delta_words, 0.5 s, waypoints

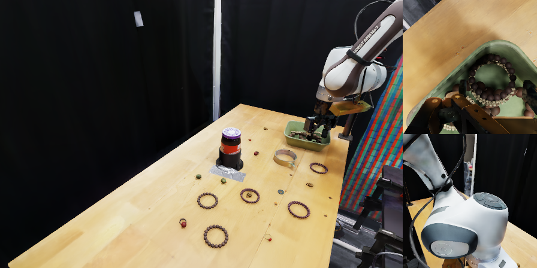R 469 435 726, 0 100 0, -96 0 -29, 71. Camera 484, 0 50 87, 100 1 0

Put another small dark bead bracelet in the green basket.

R left 11 up 43 near 44 tipaway 0
